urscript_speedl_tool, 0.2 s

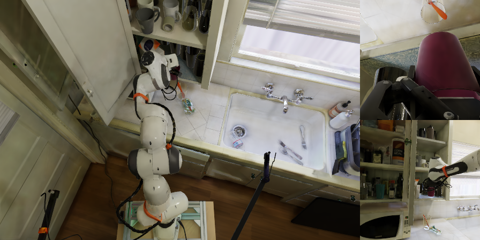R -33 1071 873, 32 82 46, -82 0 57, 74. Camera 1507, 0 89 46, 100 0 0

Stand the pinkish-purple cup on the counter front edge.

speedl(in_tool([0.202, -0.033, -0.046, 0.06, -0.03, 0.11]), a=5)
rq_move(157)
